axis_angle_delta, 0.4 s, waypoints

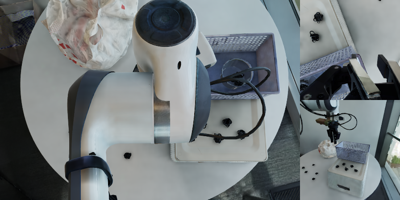R 591 -2 316, -1 3 -100, 40 92 2, 40. Camera 447 -10 933, 19 6 -98, -2 -100 -7

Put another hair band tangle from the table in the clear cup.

position: -7.1 9.4 -12.6; rotation: -0.78 -0.09 -0.62 2.2; gripper: 4.0
